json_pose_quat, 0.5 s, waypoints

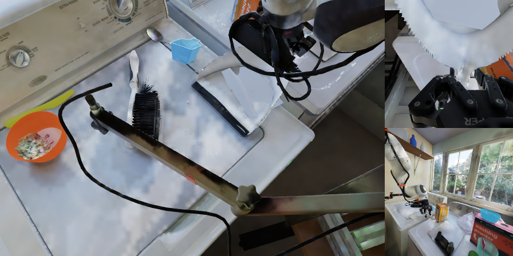R 205 -446 73, -41 -21 -89, 43 -91 1, 44. Camera 566 -62 533, -13 -44 -89, -96 28 0
{"arm": {"position": [0.205, -0.446, 0.073], "rotation": [0.057, 0.948, 0.210, -0.231], "gripper": 0.044}}

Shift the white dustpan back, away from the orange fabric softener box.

{"arm": {"position": [0.267, -0.423, 0.128], "rotation": [0.034, 0.963, 0.221, -0.147], "gripper": 0.062}}
